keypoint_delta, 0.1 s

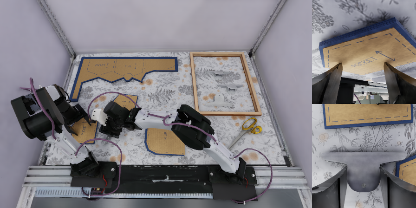R -244 826 320, -73 68 4, 7 1 100, 51. L -391 837 337, 14 98 -15, 74 0 67, 70. Camera 855, -2 87 49, 100 2 0

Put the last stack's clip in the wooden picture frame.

R513455506495492539488491458 L491514508480508513472500509
